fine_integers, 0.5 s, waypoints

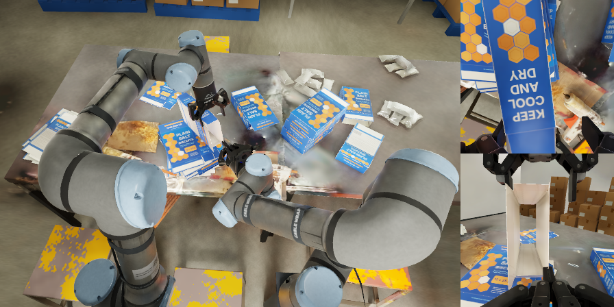R 499 -23 189, 84 50 -22, 52 -85 7, 2. L 551 22 266, -14 -18 -97, 52 -85 9, 88. Camera -113 -49 1037, 56 0 -83, 3 -100 2
49935,-2337,18861,-21507,-6702,-17512,216,55081,2205,26586,28801,7978,-2751,8760

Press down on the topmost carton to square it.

49933,-2341,18852,-21518,-6699,-17518,29,54740,2727,26492,28784,7977,-2742,8723
